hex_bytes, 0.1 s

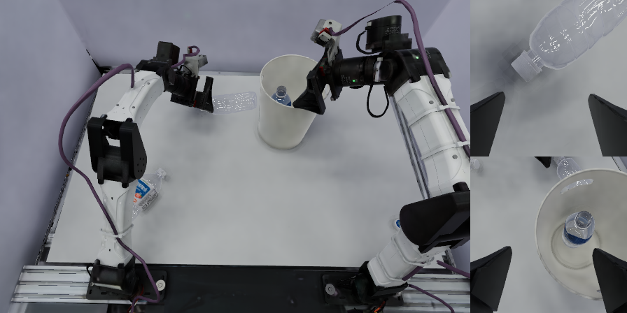R 170 498 447, -77 51 38, 45 2 89, 93. L -113 724 576, 52 78 35, 82 -32 -48, 93. Camera 799, 1 88 47, 100 -1 0

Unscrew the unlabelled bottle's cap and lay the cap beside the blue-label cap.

80080080080080080000080F81280A7DD8108E7009
